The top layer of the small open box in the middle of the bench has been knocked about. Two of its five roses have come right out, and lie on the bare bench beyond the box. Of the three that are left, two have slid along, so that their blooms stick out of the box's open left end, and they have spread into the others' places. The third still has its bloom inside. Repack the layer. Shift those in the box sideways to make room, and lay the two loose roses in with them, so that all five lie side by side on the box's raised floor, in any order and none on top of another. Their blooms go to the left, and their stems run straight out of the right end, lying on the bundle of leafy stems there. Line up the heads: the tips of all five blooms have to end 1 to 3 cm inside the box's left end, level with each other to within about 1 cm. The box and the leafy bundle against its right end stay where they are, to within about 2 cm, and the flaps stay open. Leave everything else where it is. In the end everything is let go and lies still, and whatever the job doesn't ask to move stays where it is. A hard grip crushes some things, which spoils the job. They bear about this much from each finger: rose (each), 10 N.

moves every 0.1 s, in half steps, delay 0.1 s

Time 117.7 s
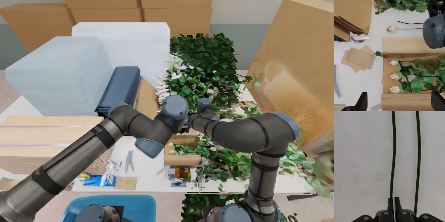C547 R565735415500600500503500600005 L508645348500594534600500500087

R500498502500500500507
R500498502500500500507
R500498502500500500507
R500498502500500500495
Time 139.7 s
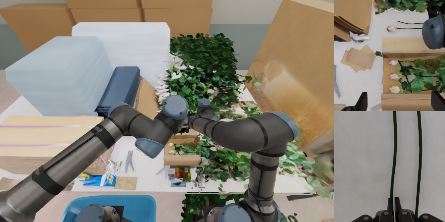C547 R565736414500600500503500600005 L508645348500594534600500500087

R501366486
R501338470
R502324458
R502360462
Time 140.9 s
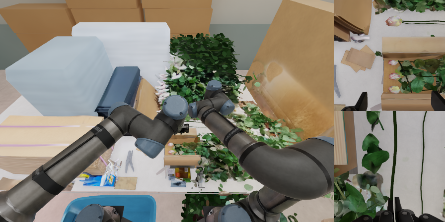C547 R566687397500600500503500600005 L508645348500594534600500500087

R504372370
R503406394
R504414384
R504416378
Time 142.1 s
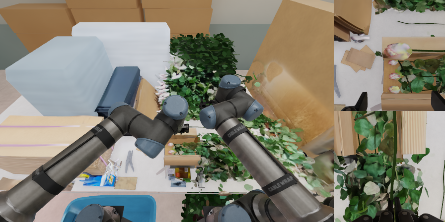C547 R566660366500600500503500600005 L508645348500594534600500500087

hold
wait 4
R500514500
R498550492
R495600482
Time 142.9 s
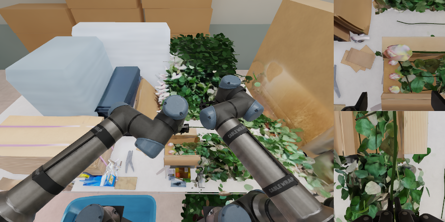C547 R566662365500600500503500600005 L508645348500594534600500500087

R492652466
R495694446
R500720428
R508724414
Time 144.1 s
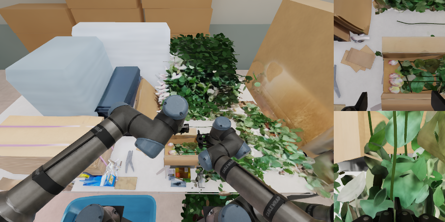C547 R567707349500600500503500600005 L508645348500594534600500500087

hold
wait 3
R500516502
R500546500
R500562500
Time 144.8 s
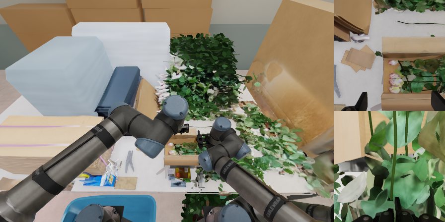C547 R567708349500600500503500600005 L508645348500594534600500500087

R502556498
R502540498
R502524498
R500512498
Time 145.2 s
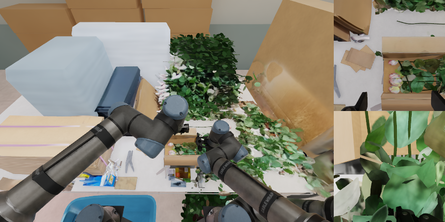C547 R567714349500600500503500600005 L508645348500594534600500500087

R500506500
hold
hold
hold
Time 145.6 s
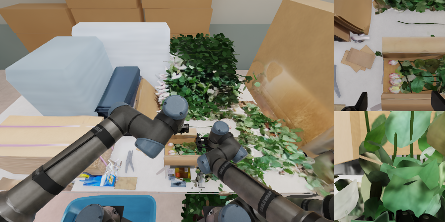C547 R567715349500600500503500600005 L508645348500594534600500500087

hold
hold
R500498500500500500514
R500498500500500500507
R500498500500500500507
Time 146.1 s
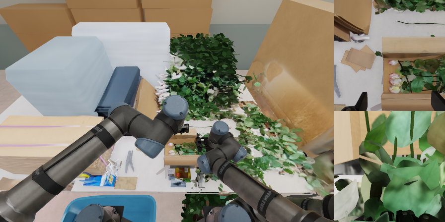C547 R567715349500600500503500600005 L508645348500594534600500500087

R500498500500500502507
R500498502500500502495
hold
hold
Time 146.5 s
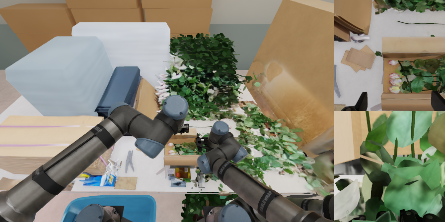C547 R567715349500600500503500600012 L508645348500594534600500500087

hold
hold
hold
hold
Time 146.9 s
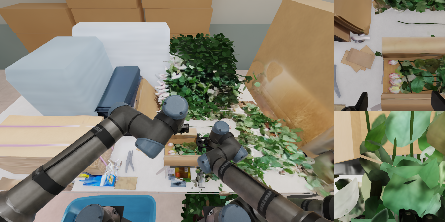C547 R567715349500600500503500600012 L508645348500594534600500500087

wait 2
R500476498
R500450498
R505412518500500498526
R510384540500500498526
R522374575500500500526
R531374607500500500525
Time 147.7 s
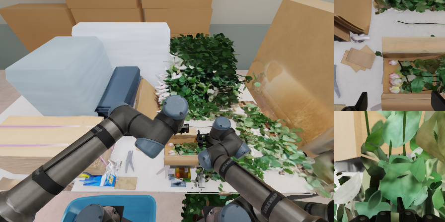C547 R568704352500600500503500600025 L508645348500594534600500500087

R538380628500500500512
R533412604
R534416612
R536416616
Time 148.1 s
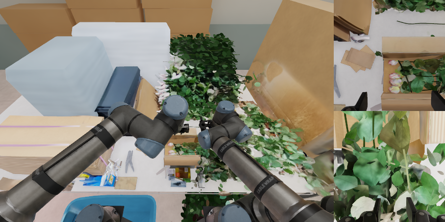C547 R572691366500600500503500600037 L508645348500594534600500500087

R539410630
R538414624
R534422614
R526444581
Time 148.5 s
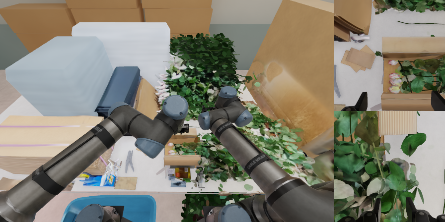C547 R576681381500600500503500600037 L508645348500594534600500500087

R517464551
R509482528
R505492512
R502496506
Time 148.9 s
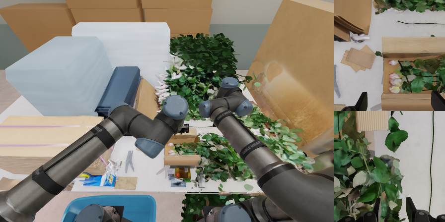C547 R578677387500600500503500600037 L508645348500594534600500500087

hold
hold
hold
hold
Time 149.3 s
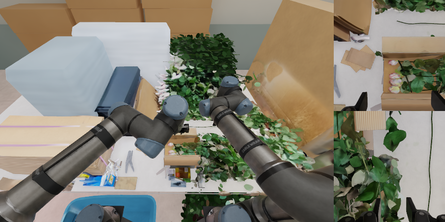C547 R578676387500600500503500600037 L508645348500594534600500500087

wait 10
R503516520
R509560568
R522624629
R541692682
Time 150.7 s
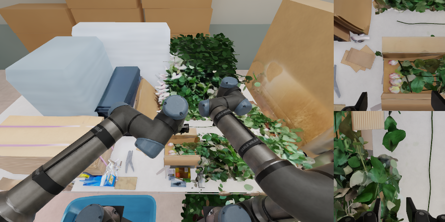C547 R578681391500600500503500600037 L508645348500594534600500500087

R538668658
R550708668500502500500
R542658620
R548674616
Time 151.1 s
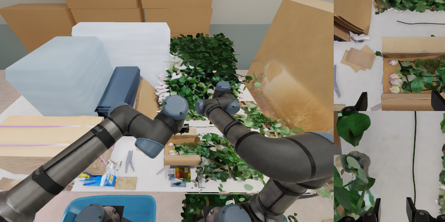C547 R583703411500600499503501600037 L508645348500594534600500500087

R545652592
R533614568
R524576545
R513540525
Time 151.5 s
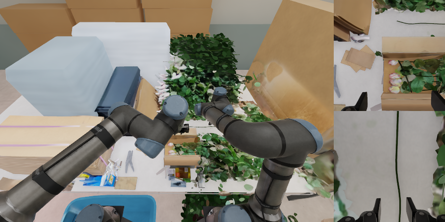C547 R587720421500600499504501600037 L508645348500594534600500500087

R509518516
R504508510
R502502506
R500498504
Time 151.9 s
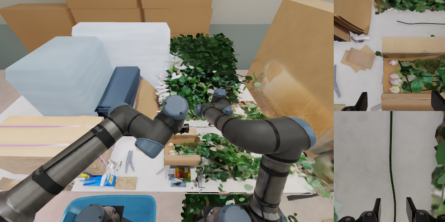C547 R588723423500600499504501600037 L508645348500594534600500500087

hold
R500496500
R500496498
R500498496
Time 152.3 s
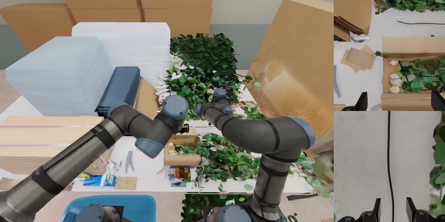C547 R588722423500600500504500600037 L508645348500594534600500500087

hold
hold
hold
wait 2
R500504498
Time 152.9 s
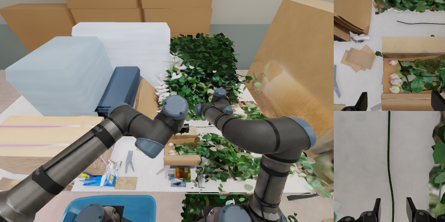C547 R588722423500600500504500600037 L508645348500594534600500500087

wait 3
R498530502
R498584500
R496612498
R496598498
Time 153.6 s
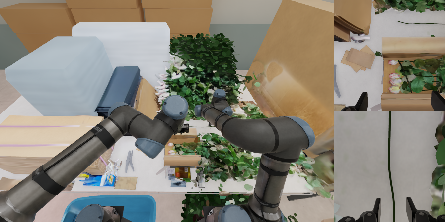C547 R588727423500600500504500600037 L508645348500594534600500500087

R498572498
R498540498
R498520500
R500510500
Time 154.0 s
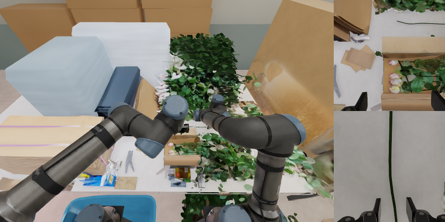C547 R588735422500600500504500600037 L508645348500594534600500500087

R500506500
hold
hold
hold
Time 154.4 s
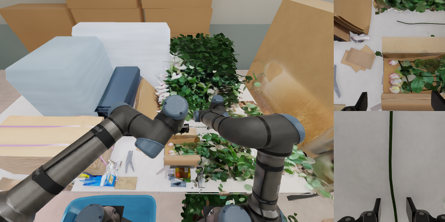C547 R588736422500600500504500600037 L508645348500594534600500500087

hold
hold
R500498500500500500481
R500498500500500500481
R500498500500500500481
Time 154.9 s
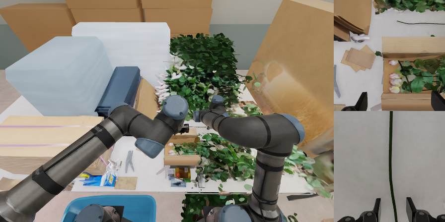C547 R588736422500600500504500600037 L508645348500594534600500500087

hold
R500498500500500500494
hold
hold
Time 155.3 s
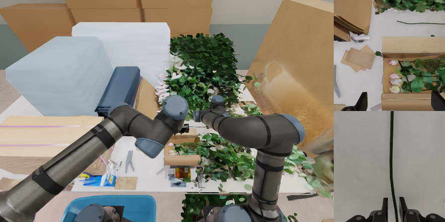C547 R588736422500600500504500600018 L508645348500594534600500500087

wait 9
R500500498
R500500490
R499500486
R499500484
R499502486
R500502490
R500502494
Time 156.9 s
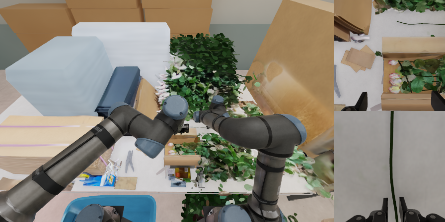C547 R588736421500600500504500600018 L508645348500594534600500500087

R500502496
R500502496
hold
hold
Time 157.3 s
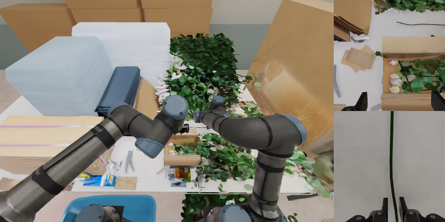C547 R588736420500600500504500600018 L508645348500594534600500500087

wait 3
R500484500
R500466500
R500450498
R500438498
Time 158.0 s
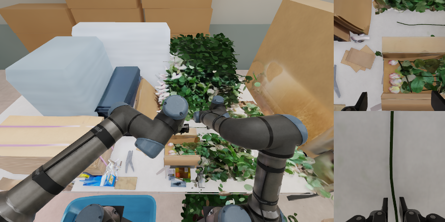C547 R588734420500600499504501600018 L508645348500594534600500500087

R498446502
R498460504
R498476504
R500486504
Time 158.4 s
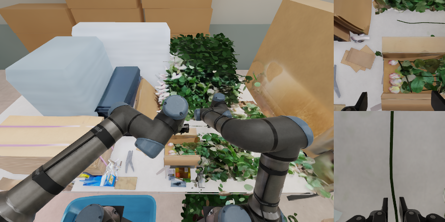C547 R588729419500600499504501600018 L508645348500594534600500500087

R500492504
R500494504
R500494504
R500496504
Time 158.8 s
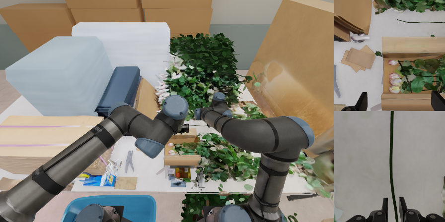C547 R588728420500600499504501600018 L508645348500594534600500500087

hold
hold
hold
hold
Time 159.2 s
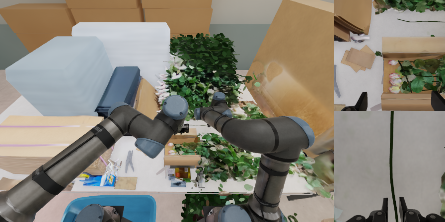C547 R588727420500600500504500600018 L508645348500594534600500500087

hold
R498478494
R496456490
R483418471
R468388456
R451368438
R440358425500498500500
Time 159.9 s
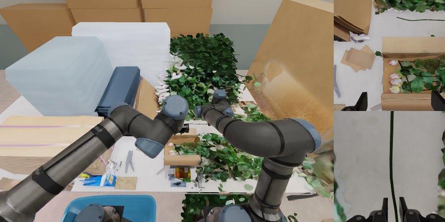C547 R586717417500600500504500600018 L508645348500594534600500500087

R432356413
R446390431
R444390427
R446386425500496500500
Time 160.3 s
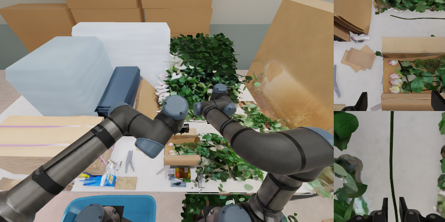C547 R578701409500600500503500600018 L508645348500594534600500500087

R442374419
R446360415
R450352412
R462364424
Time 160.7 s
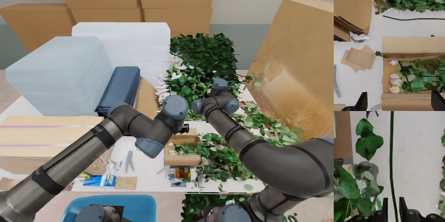C547 R572686399500600500502500600018 L508645348500594534600500500087

R471374435
R482410455
R489442471
R495468484
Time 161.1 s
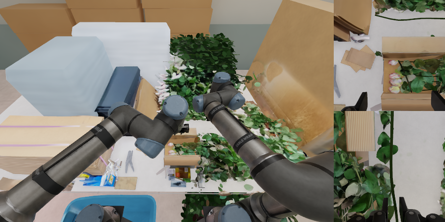C547 R569672392500600500501500600018 L508645348500594534600500500087

R498484492
R498492496
hold
hold
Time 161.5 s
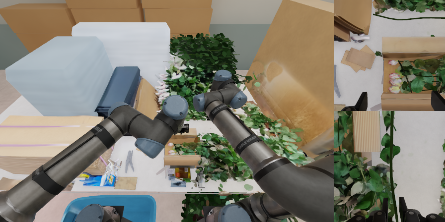C547 R568669391500600500501500600018 L508645348500594534600500500087

hold
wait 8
R502502500498486500500
R502502500498472500500
R502502500500444500500
